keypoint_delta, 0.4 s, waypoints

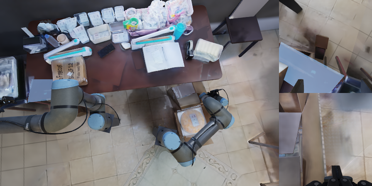R 827 1653 328, -4 86 50, 96 -10 26, 0. L -848 920 93, 0 100 0, -81 0 -59, 87. Camera 1258, 0 98 20, 100 0 0

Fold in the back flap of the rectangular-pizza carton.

R475488495500503496500503496 L500500500497501497504500502
